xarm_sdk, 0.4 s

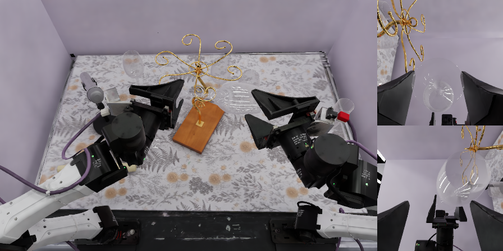R 185 -109 426, 94 33 0, 0 0 -100, 89. L 244 67 403, 95 -30 -3, 2 -6 100, 68. Camera -169 26 934, 52 2 -86, 0 -100 -3
right.set_servo_cartesian([184.6, -108.8, 425.7, -89.9, 0.1, -70.9])
right.set_gripper_position(846)
left.set_servo_cartesian([244.1, 67.4, 403.0, 91.9, -3.0, 72.4])
left.set_gripper_position(647)

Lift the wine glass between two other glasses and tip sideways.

right.set_servo_cartesian([192.8, -172.6, 397.8, -96.6, -17.0, -63.7])
right.set_gripper_position(849)
left.set_servo_cartesian([234.5, 124.8, 427.1, 96.6, -22.1, 64.0])
left.set_gripper_position(516)
